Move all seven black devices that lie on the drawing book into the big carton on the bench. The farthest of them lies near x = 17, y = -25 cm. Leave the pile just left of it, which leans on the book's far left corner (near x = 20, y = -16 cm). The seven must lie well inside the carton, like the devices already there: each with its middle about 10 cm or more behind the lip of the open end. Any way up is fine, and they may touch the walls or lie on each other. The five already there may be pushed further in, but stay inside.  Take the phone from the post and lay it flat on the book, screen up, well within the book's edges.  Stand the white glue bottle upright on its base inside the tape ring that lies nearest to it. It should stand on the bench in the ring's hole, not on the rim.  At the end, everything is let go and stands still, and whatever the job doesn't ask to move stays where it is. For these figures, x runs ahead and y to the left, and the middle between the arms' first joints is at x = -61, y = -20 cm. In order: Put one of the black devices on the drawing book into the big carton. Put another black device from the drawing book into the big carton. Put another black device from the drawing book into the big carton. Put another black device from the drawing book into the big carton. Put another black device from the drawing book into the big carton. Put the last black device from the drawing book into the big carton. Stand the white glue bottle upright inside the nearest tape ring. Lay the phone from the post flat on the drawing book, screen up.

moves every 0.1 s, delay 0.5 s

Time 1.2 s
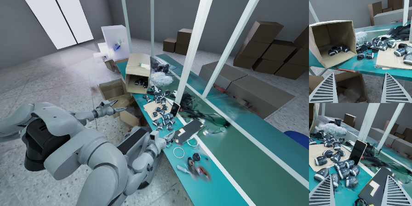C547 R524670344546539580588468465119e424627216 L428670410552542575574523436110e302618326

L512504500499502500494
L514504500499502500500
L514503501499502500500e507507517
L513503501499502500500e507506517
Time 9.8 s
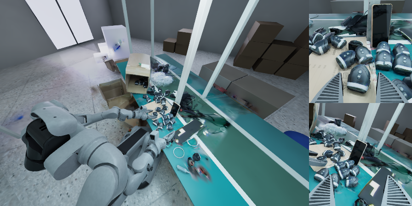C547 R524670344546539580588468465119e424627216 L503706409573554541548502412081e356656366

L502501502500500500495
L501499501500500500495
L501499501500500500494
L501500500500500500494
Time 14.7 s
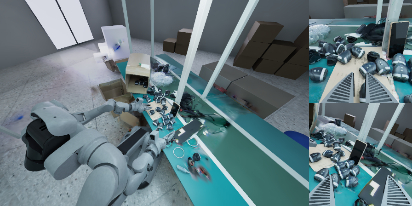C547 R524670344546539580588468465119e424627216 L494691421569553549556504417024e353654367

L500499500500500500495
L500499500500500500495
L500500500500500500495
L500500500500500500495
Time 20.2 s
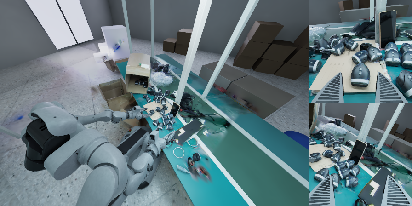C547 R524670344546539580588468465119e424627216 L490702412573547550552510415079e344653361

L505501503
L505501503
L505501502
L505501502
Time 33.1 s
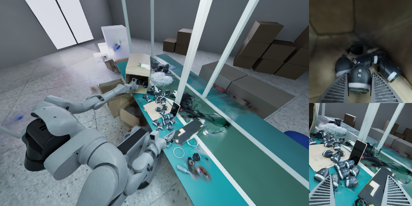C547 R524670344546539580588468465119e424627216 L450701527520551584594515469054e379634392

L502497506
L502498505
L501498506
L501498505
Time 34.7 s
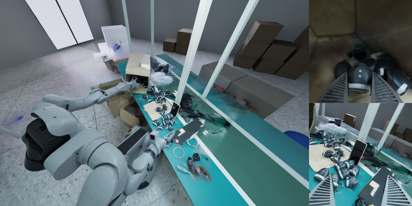C547 R524670344546539580588468465119e424627216 L449701535520551584594515469054e388624397

hold
hold
hold
hold
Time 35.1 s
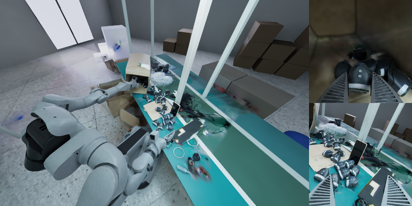C547 R524670344546539580588468465119e424627216 L449701535520551584594515469054e389623397

L500500500500499500517
L500500500500499500517
L499500500500499501511
hold
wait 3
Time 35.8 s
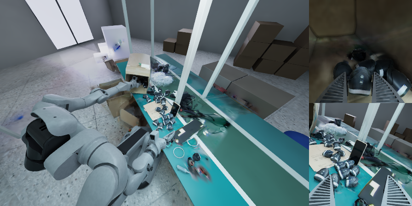C547 R524670344546539580588468465119e424627216 L450700535520550584594515469063e389623397

L500498494
L500496489
L498499485
L497500484
L498499485
L499499485
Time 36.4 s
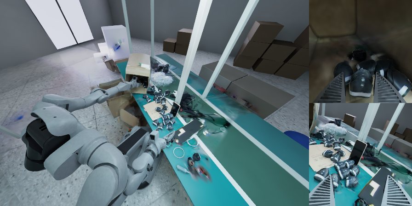C547 R524670344546539580588468465119e424627216 L450699535519550584594515469069e389624397

L499499485
L499501489
L499501489499501499500
L499499487
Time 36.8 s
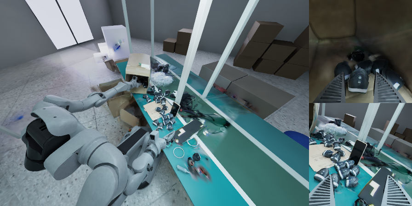C547 R524670344546539580588468465119e424627216 L451696530519550585594516469069e382631394

L498500485499501500500
L499501484
L499500484500501500500
L499499484
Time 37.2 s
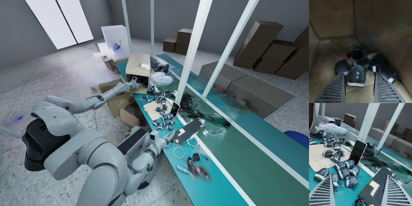C547 R524670344546539580588468465119e424627216 L451695526520550584594516469069e378635391

L499500484499502500500
L499501489
L498502489
L500501486499501500500
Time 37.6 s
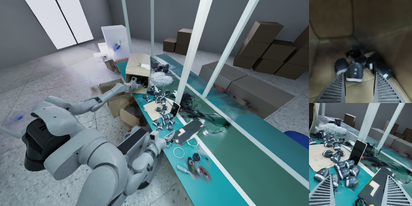C547 R524670344546539580588468465119e424627216 L451693520521550584593515468069e374638389

L501501484499502500500
L499501484499503500500
L499501484
L499501484500502500500
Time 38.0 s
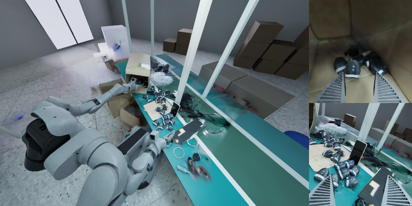C547 R524670344546539580588468465119e424627216 L451692515523550584593516466069e370641386

L500501483500502500500
L499503488
L500502488499502500500
L500501486499503499500
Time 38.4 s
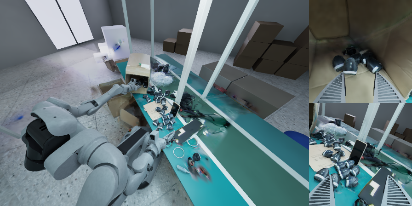C547 R524670344546539580588468465119e424627216 L452691510525550583592516463069e366643384

L500501484499503500500
L501502483
L501501484499503500500
L501501484499503499500
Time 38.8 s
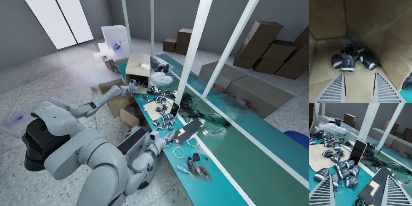C547 R524670344546539580588468465119e424627216 L452690504527550582591516461069e363645381

L500502484499503500500
L500503487
L501502488499502500500
L503501486499503499500
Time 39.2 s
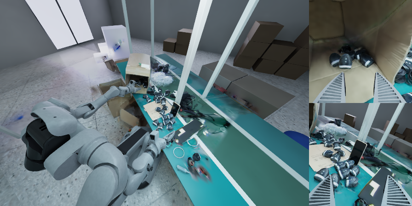C547 R524670344546539580588468465119e424627216 L453689499530550581589516458069e360647379

L503501485500504500500
L503502484500504500500
L504503484499504500500
L505502483499504499500
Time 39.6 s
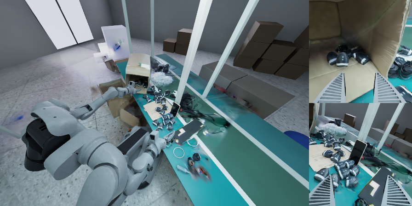C547 R524670344546539580588468465119e424627216 L454689494533550580588515454069e357647377

L504501484499504499500
L503502488499503500500
L504502489499504500500
L506502486499505500500
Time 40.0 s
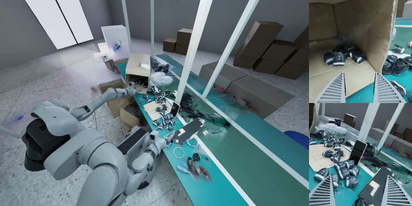C547 R524670344546539580588468465119e424627216 L455689488537550579585516450069e353648375

L506502485499505500500
L507502484499506499500
L507503484499506499500
L506502486499505499500
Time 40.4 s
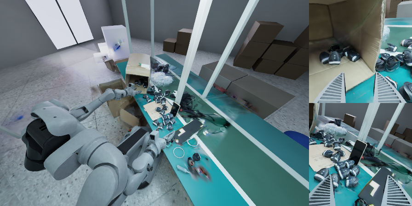C547 R524670344546539580588468465119e424627216 L457688483541550577583515446069e350648373

L507501486499505499500
L505500489500504499500
L506500489500504499500
L508501488499505500500
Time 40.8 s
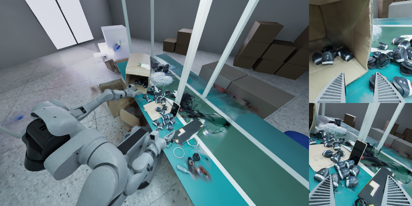C547 R524670344546539580588468465119e424627216 L459689478546550573579514440069e347647373

L510502486499506500500
L510502486500506499500
L509501487500506499500
L508502487500506500505
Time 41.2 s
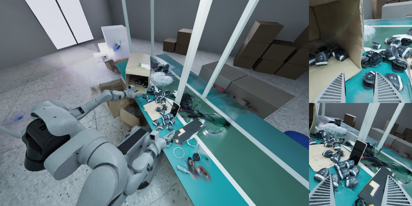C547 R524670344546539580588468465119e424627216 L462689473551550570575514435069e345646372

L508501488500506500505
L509501487499506499500
L509501488500506499500
L509501488500506499500
